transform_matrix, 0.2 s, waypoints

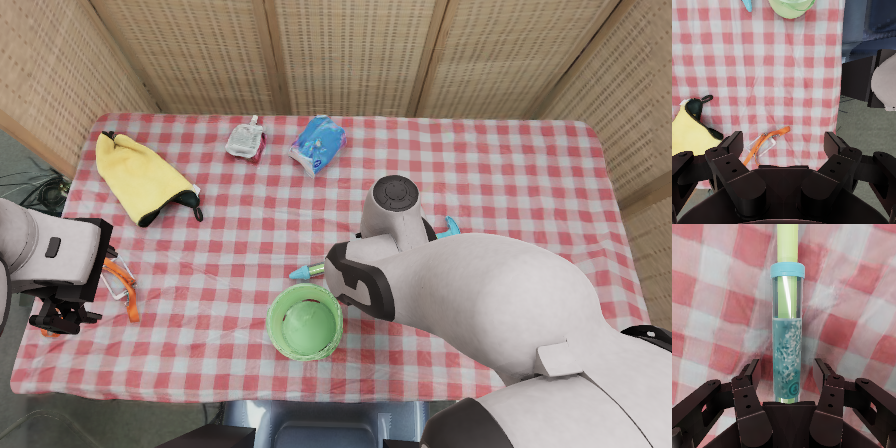R 498 -105 21, 0 0 -100, -94 -34 0, 55. L 334 319 313, 0 0 -100, -100 -3 0, 85. Camera 243 -29 861, 36 2 -93, 7 -100 1
right matrix: 0.343 -0.939 0.002 0.498 -0.939 -0.343 -0.001 -0.105 0.001 -0.001 -1.000 0.021; gripper: 0.055
left matrix: 0.035 -0.999 -0.004 0.334 -0.999 -0.035 0.003 0.319 -0.003 0.003 -1.000 0.313; gripper: 0.085

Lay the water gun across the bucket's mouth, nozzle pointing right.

right matrix: 0.341 -0.940 -0.002 0.495 -0.940 -0.341 -0.001 -0.106 0.000 0.003 -1.000 0.022
left matrix: 0.035 -0.999 -0.003 0.335 -0.999 -0.035 0.003 0.320 -0.003 0.003 -1.000 0.313
